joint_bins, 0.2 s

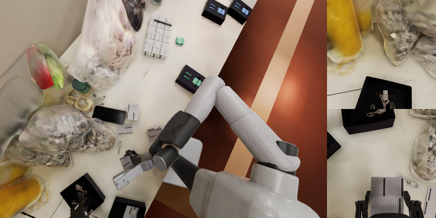R joints 50 44 -74 -119 95 50 -44, 379 -12 117, 38 38 -84, 69 -72 -1, 63. L joints -31 45 43 -94 -67 48 19, 546 215 83, 61 -20 -77, -31 -95 0, 31. Camera 409 -186 782, -15 -18 -97, -93 -31 20

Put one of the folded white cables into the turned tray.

136 115 122 139 129 126 128 224 133 137 117 117 116 132 137 114
